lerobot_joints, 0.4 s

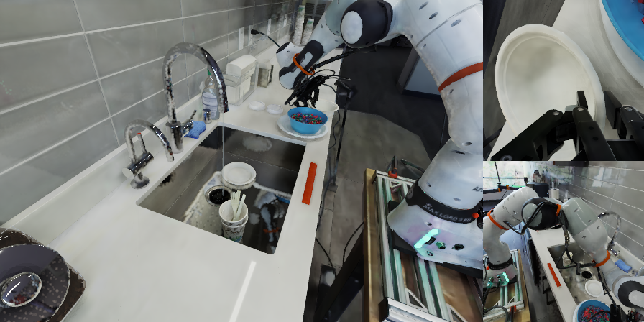R joints -34 53 -18 -80 -25 123 23, 377 -599 208, -49 -33 -81, 65 49 -59, 24. Camera 302 552 685, 28 -75 -60, -92 -39 6
{"j1.pos": -34.2, "j2.pos": 53.4, "j3.pos": -17.8, "j4.pos": -80.2, "j5.pos": -24.8, "j6.pos": 123.0, "j7.pos": 22.8, "grip.pos": 27}

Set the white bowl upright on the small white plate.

{"j1.pos": -34.6, "j2.pos": 52.7, "j3.pos": -17.7, "j4.pos": -81.6, "j5.pos": -24.7, "j6.pos": 125.5, "j7.pos": 22.9, "grip.pos": 12}
